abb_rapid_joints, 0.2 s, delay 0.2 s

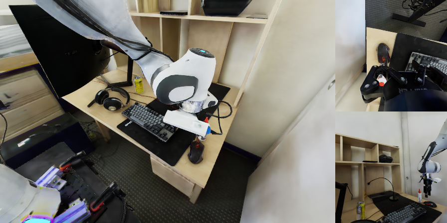R joints -32 19 3 -123 4 141 -43, 500 -261 110, 0 7 -100, -18 98 6, 84. Camera 161 -418 555, 62 45 -65, 58 -81 -1
MoveAbsJ [-31.6,19.5,3.1,-122.8,3.8,141.0,-43.4], vmax, fine, tool0;
g_MoveTo 84.5;

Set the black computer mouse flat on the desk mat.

MoveAbsJ [-33.4,23.1,1.1,-118.1,0.1,140.8,-48.8], vmax, fine, tool0;
g_MoveTo 84.9;
